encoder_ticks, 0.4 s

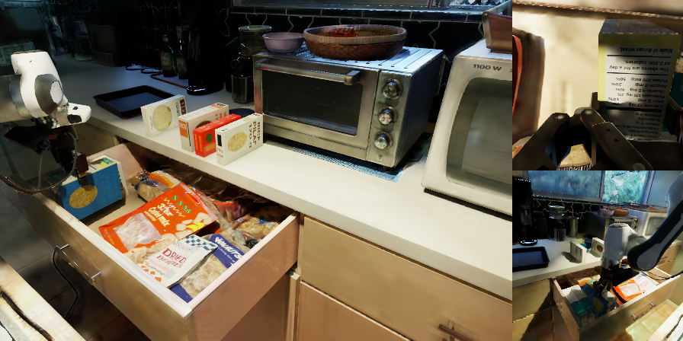R joints 16 12 23 -140 -14 154 47, 381 318 202, 5 1 -100, -4 100 1, 58. Camera 31 -589 673, 69 53 -49, 60 -80 -3
2231,2181,2305,452,1891,3801,2587,58

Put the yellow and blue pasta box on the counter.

2226,2027,2331,449,1992,3680,2517,18
